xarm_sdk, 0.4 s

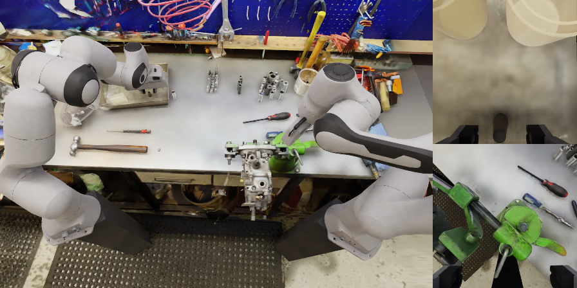R 226 -285 320, 0 3 -100, 71 -70 -2, 78. L 590 333 38, 1 0 -100, 14 -99 0, 40. Camera -218 -17 1077, 45 1 -89, 3 -100 1
right.set_servo_cartesian([225.6, -284.8, 320.3, -178.6, -1.4, 45.5])
right.set_gripper_position(845)
left.set_servo_cartesian([589.6, 333.1, 38.1, 179.8, -0.6, 8.3])
left.set_gripper_position(441)

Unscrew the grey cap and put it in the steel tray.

right.set_gripper_position(847)
left.set_servo_cartesian([585.2, 334.7, 120.8, 180.3, -0.1, 8.4])
left.set_gripper_position(434)
